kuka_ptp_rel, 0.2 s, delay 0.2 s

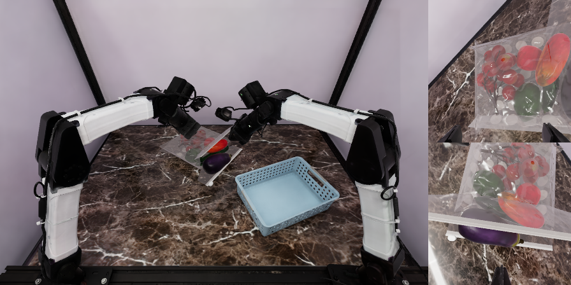R joints 41 119 110 -45 -11 -22, 411 -49 182, 34 50 -79, 87 -48 7, 0. L joints -37 116 109 -44 -15 14, 459 118 203, 64 -14 -76, -58 -73 -35, 71. Camera -180 8 658, 77 1 -64, 0 -100 -1

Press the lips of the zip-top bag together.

R: PTP_REL {A1 1.34, A2 2.58, A3 3.60, A4 -1.06, A5 1.08, A6 3.01}
L: PTP_REL {A1 1.80, A2 6.55, A3 8.82, A4 -3.23, A5 3.66, A6 -1.44}
L: GRIP(72.7)
